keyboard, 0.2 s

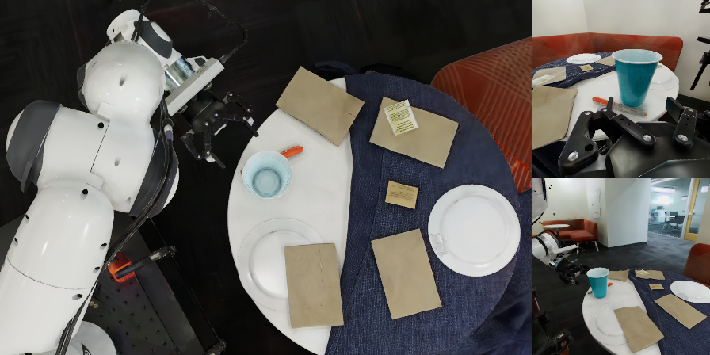R -50 1296 229, 67 25 -70, -72 0 -69, 88. Camera 1359, 0 99 14, 100 0 0

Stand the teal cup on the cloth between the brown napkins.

> d15 f6 s16
